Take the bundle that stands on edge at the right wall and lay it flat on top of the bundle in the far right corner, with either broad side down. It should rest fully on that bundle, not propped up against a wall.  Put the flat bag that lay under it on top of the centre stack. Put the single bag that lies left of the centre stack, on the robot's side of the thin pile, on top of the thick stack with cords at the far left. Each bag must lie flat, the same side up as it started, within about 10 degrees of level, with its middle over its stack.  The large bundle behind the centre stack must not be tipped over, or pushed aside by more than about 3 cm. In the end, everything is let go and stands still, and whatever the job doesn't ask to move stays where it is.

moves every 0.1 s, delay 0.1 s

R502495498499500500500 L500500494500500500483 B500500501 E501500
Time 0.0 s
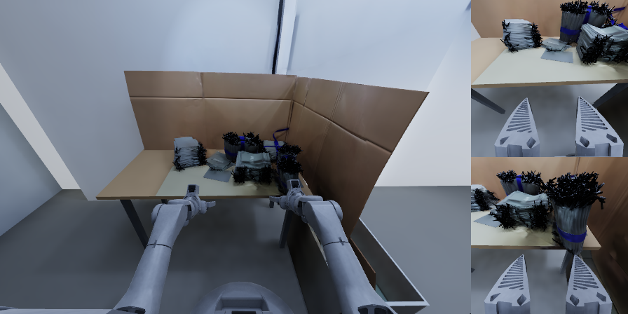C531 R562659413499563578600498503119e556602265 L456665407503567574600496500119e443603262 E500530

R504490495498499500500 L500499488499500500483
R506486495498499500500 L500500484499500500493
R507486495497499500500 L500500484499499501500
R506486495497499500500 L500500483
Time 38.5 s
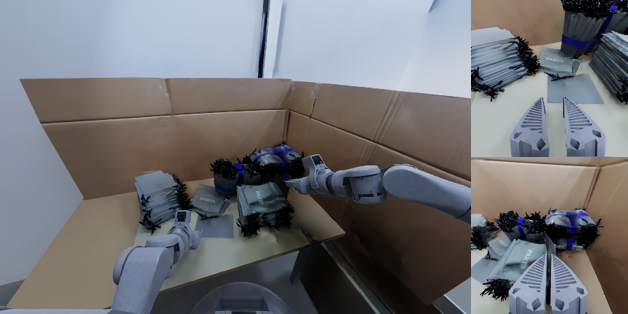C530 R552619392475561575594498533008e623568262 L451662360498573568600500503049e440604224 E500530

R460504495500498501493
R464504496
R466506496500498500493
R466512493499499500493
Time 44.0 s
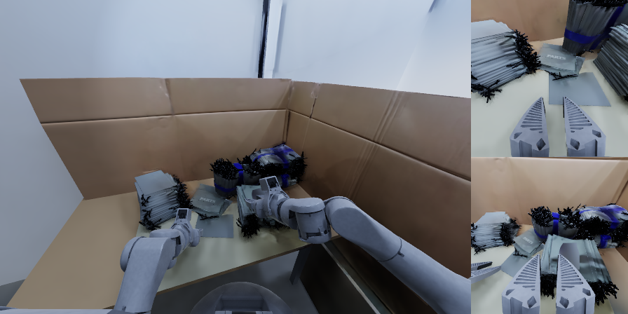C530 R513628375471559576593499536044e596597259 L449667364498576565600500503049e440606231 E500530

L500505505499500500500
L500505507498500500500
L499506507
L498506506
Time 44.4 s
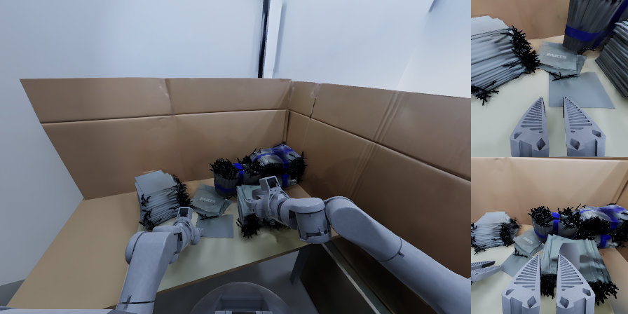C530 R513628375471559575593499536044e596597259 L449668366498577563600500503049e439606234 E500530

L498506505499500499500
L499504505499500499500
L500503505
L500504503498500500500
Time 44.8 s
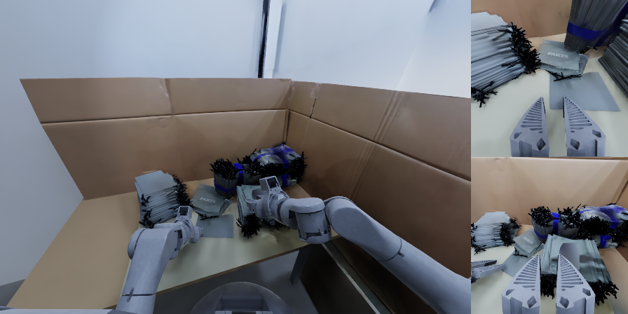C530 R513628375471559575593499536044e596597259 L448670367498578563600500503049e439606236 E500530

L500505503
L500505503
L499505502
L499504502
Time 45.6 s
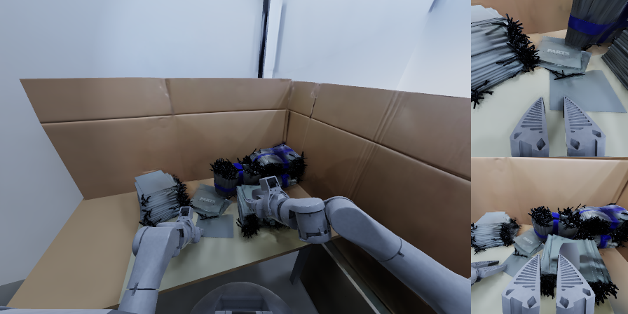C530 R513628375471559575593499536044e596597259 L448674369498579561600500503049e439606238 E500530

L500505500
L500505498499500500460
L500505497499500500460
L498505497499500500469
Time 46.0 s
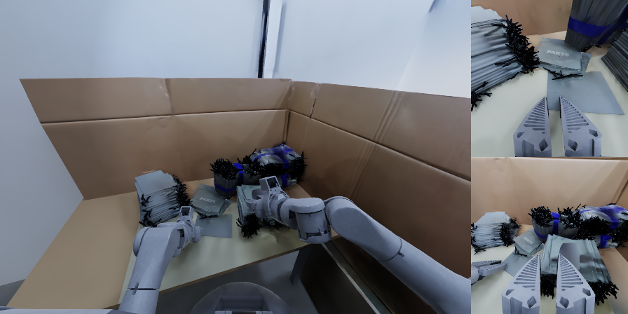C530 R513628375471559575593499536044e596597259 L448674370498578562600500503020e439606239 E500530

L499505497499500500493
L499504497499500500493
L499504497499500500493
L499504497
L499504497
L499504497
L499504497
L499504497
L499504497
L499504497
L499504497
L499504497
L499504497
L499504497
L499504497
L499504497
L497500493
L495497488501500500493
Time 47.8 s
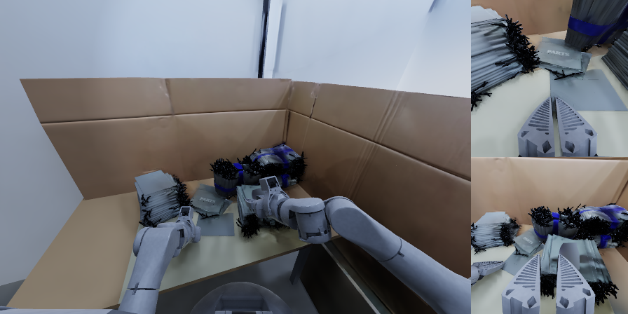C530 R513628375471559575593499536044e596597259 L448674370498578562600500503008e439606238 E500530

L493494486502500500493
L494492488503500500493
L496492492
L497491493503500499493
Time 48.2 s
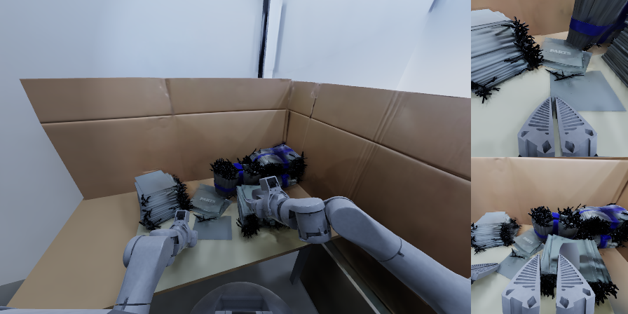C530 R513628375471559575593499536044e596597259 L445672365498577563600500504008e438606232 E500530

L496488493504500499493
L495488492504500500493
L495488491504500500493
L496490493
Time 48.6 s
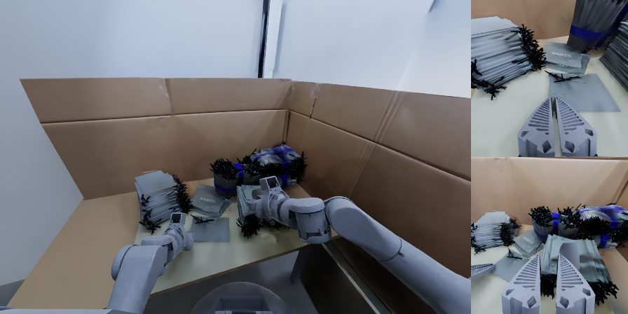C530 R513628375471559575593499536044e596597259 L443669361497575567600500504008e437604226 E500530

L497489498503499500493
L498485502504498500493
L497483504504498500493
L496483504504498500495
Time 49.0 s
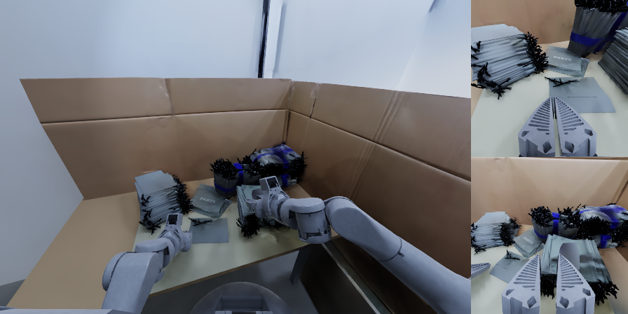C530 R513628375471559575593499536044e596597259 L442664360497572569600500505003e437603221 E500530

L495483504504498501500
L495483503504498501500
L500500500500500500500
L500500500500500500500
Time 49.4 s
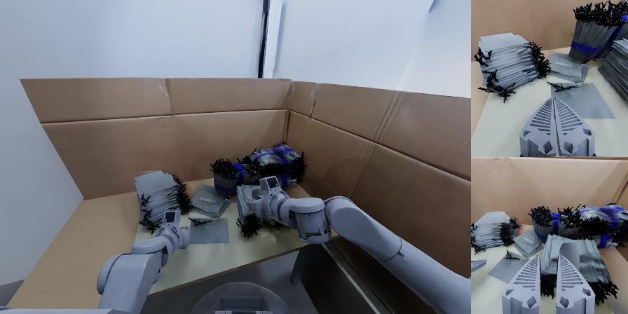C530 R513628375471559575593499536044e596597259 L441660361495569572600500507000e438603220 E500530

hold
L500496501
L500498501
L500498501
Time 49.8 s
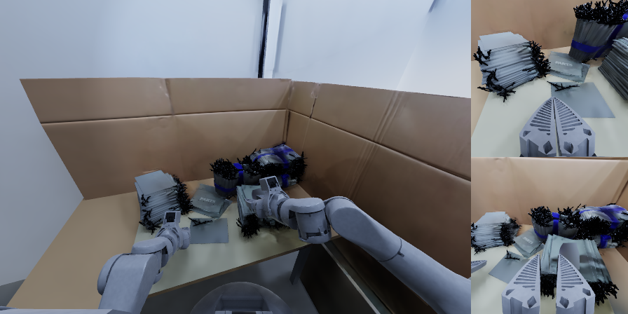C530 R513628375471559575593499536044e596597259 L441660361495569572600500507000e438603220 E500530

L500497501
L501503501498500500524
L501510500496499500524
L502513500495499500518
L502512499496499499500
L501507500
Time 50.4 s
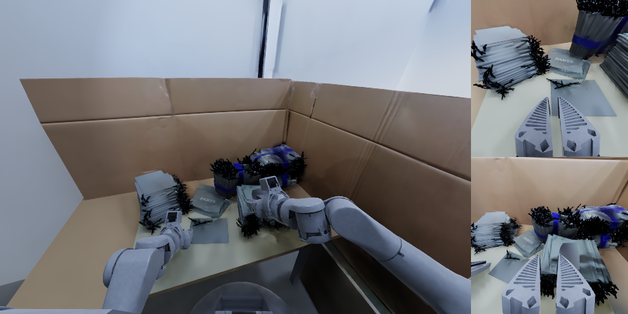C530 R513628375471559575593499536044e596597259 L442664361495573568600500508023e439604223 E500530

L501507500497499500525
L501509499496499500525
L501509500497500500514
L501508500497500500500
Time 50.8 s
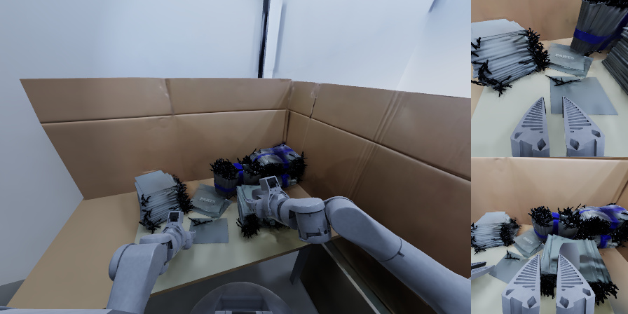C530 R513628375471559575593499536044e596597259 L442666360494575566600500509046e440605226 E500530

L501508499
L500507500498499500500
L500506500498499500500
L501505501
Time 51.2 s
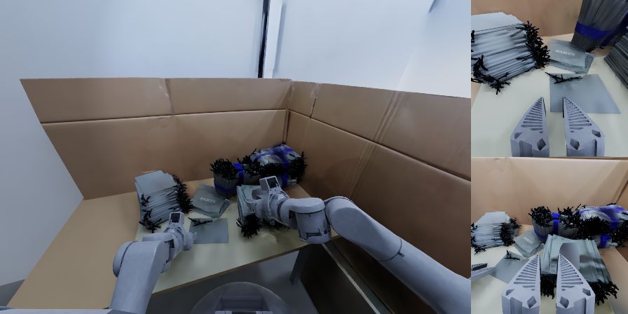C530 R513628375471559575593499536044e596597259 L442669360494577563600500509047e440605228 E500530

L500506500
L500506500499500500500
L500505501
L500505501
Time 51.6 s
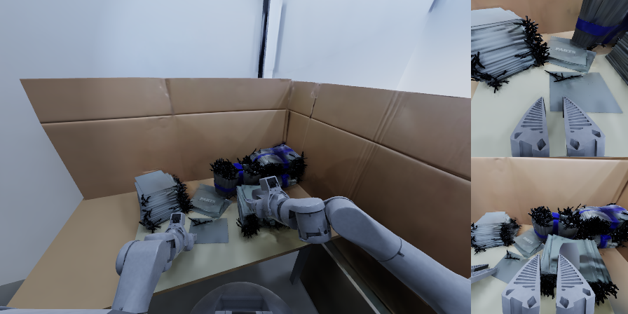C530 R513628375471559575593499536044e596597259 L443671360494578562600500509047e440605228 E500530

L500503501
L499503502
L499504501
L499505502
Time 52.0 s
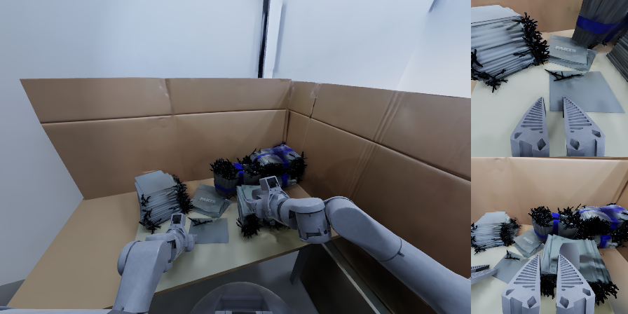C530 R513628375471559575593499536044e596597259 L443673360494578562600500509047e440605229 E500530

L499505501
L499504501
L499502501499500500460
L499502500499500500460
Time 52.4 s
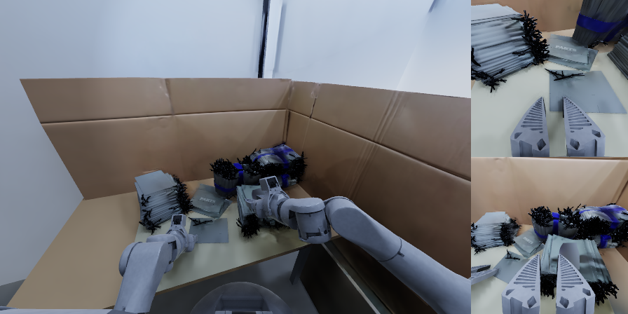C530 R513628375471559575593499536044e596597259 L443674361494578562600500509038e440605229 E500530

L499502499499500500472
L499502499500500500493
L499502499500500500493
L500501499500500500493
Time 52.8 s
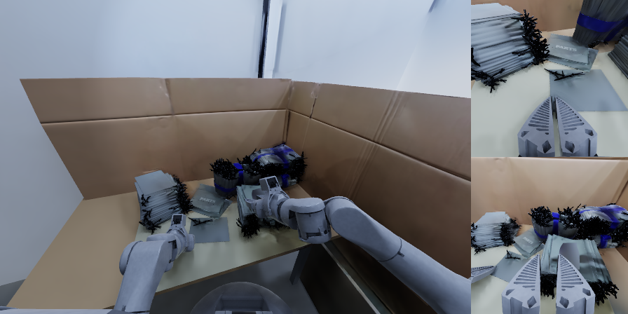C530 R513628375471559575593499536044e596597259 L443674361494578562600500509008e440606229 E500530

hold
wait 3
L497498497
L494495494
L490495492
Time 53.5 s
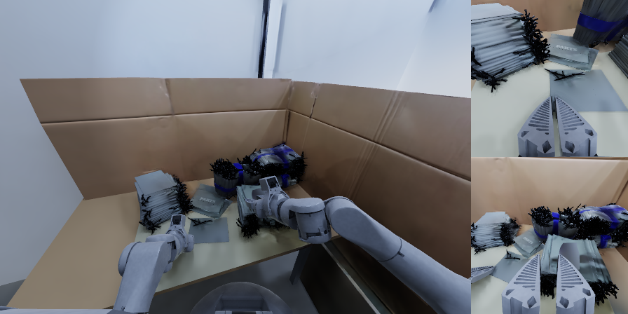C530 R513628375471559575593499536044e596597259 L441674359494579562600500509008e440605228 E500530

L491496492500499500493
L490497491
L491497491
L491497491
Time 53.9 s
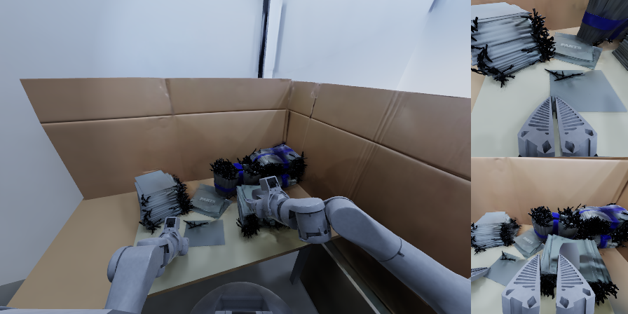C530 R513628375471559575593499536044e596597259 L437673356493579561599501511008e438605225 E500530

L490496491500499499493
L490496491
L491496491
L495497495
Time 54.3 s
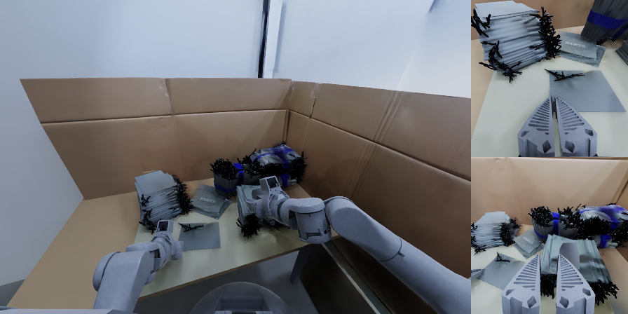C530 R513628375471559575593499536044e596597259 L432673351493579561599500512008e437603221 E500530

L496493498502499500493
L495489498503499500493
L492487497503498500493
L495489498
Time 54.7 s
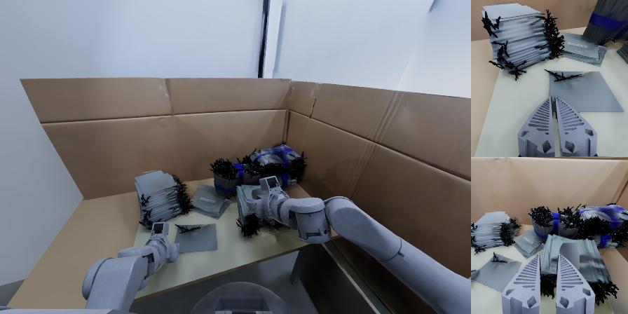C530 R513628375471559575593499536044e596597259 L430671349492578562599500513008e436602218 E500530

L499487502504499500493
L501484504504499500493
L501482505505499501493
L501482506505499501493
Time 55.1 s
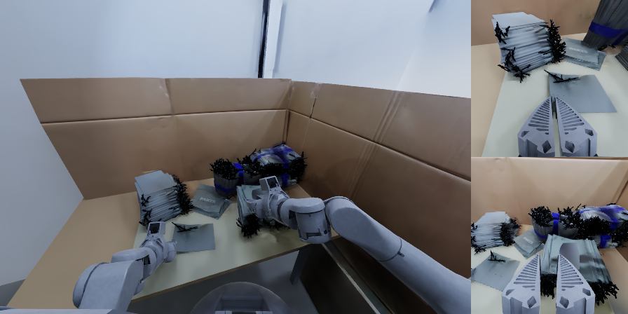C530 R513628375471559575593499536044e596597259 L429666349491576565599500514008e437602215 E500530

L500482506504499501493
L499482506504499501493
L500482506504499501493
L500487504503499501493
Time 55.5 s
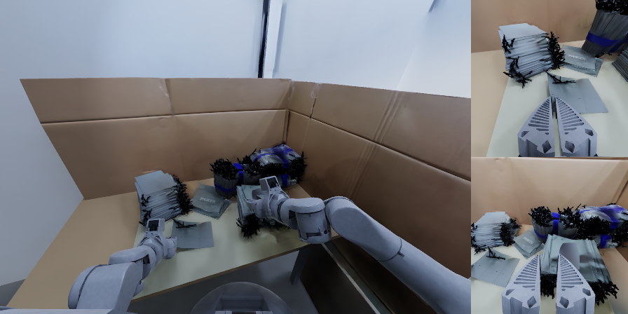C530 R513628375471559575593499536044e596597259 L429661351489573568599500515008e438601213 E500530

L500486505504499501493
L500484505504499501493
L500482506504499501493
L499481506504498501493
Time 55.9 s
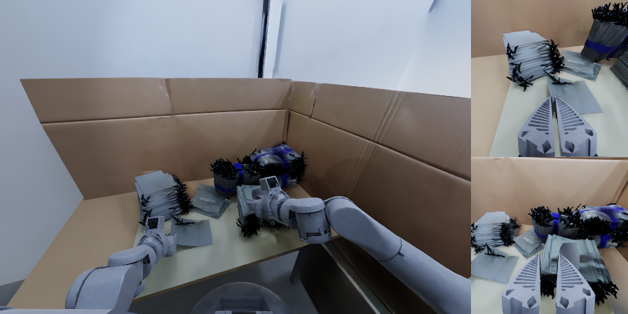C530 R513628375471559575593499536044e596597259 L429656352488570571599501516008e440600211 E500530

L499481506505498500493
L500481506505499500493e499498495
L500481506505499501493e497498496
L498486504503499501493
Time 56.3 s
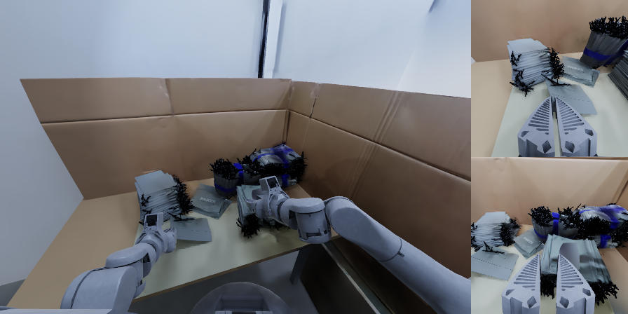C530 R513628375471559575593499536044e596597259 L429650353486566574598500518008e441600210 E500530

L501486504503499500493
L500484505504499501493
L501482506505499501493
L500481506505499501493
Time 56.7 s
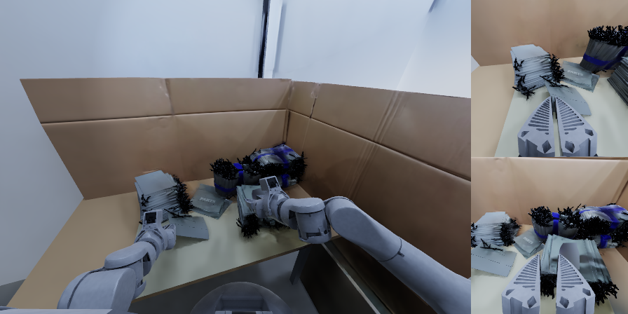C530 R513628375471559575593499536044e596597259 L429646355485563576598500519008e441600209 E500530

L499481505504498501493
L499481505504498501493
L499481505504499501493
L499486504503499500493
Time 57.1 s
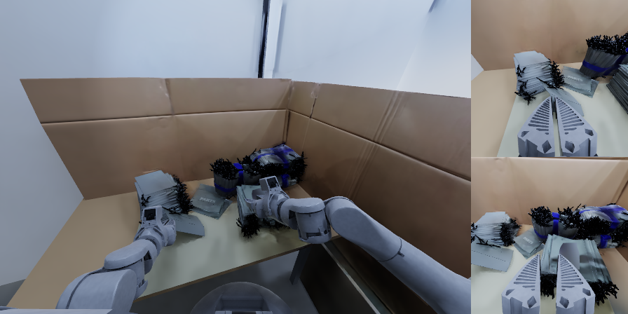C530 R513628375471559575593499536044e596597259 L429640356483559579598501520008e442599208 E500530

L499485505504499500493
L499483505504499501493e496499498
L499481506505498501493e495499498
L500480506505499501493
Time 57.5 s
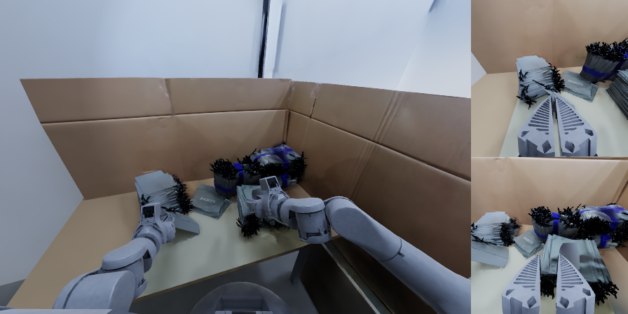C530 R513628375471559575593499536044e596597259 L428635357482556581598500522008e441599208 E500530

L501480506505499501493
L501481506504499501493
L499481505504499501493
L499486504503499500493
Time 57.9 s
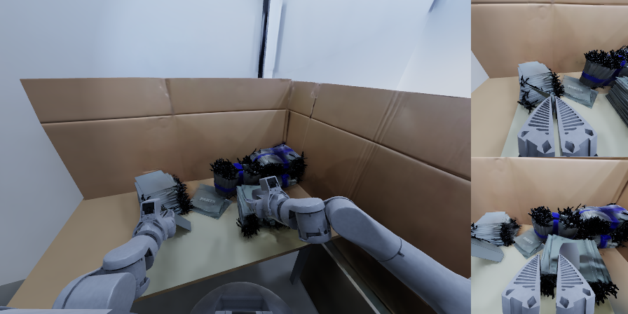C530 R513628375471559575593499536044e596597259 L429630359480552583597500523008e441599207 E500530

L498487506503499500493
L497485509503498500493
L495482512504498501493
L496483512504498501493
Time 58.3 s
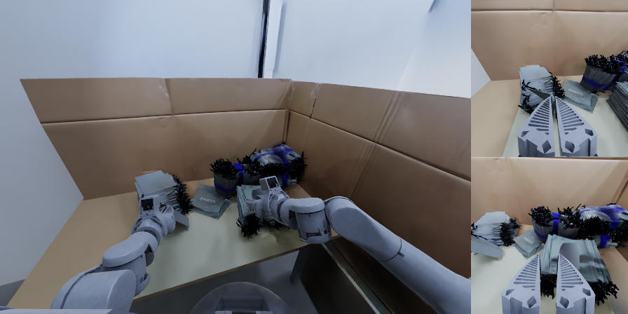C530 R513628375471559575593499536044e596597259 L428626361479550584597500524008e441599209 E500530

L496483511504498501493
L496483512503498500493
L497486510503499500493e496504510
L495489511502499500493e495504512
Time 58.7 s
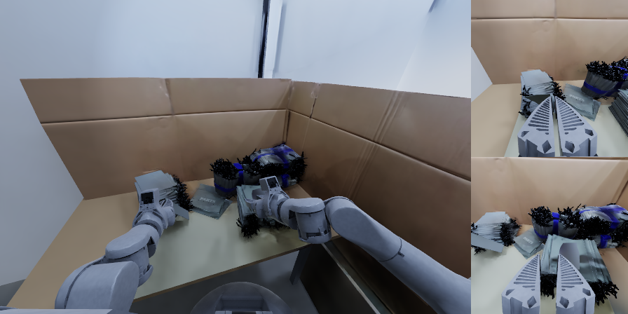C530 R513628375471559575593499536044e596597259 L427621364477547586597500526008e442601212 E500530

L493489513502498501493
L494491514
L495491514
L493491514501498500493
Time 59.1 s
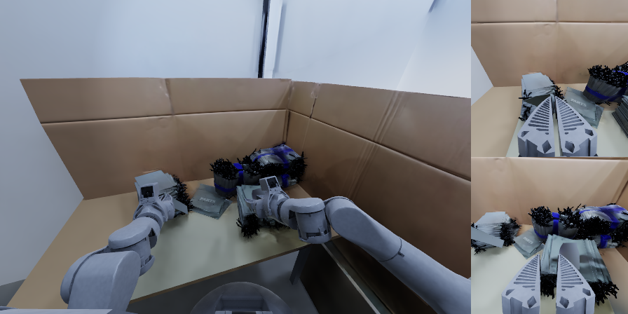C530 R513628375471559575593499536044e596597259 L425618369475545586596500528008e441603218 E500530

L494491515
L493491515501498500493
L494492512
L494492512502498500493
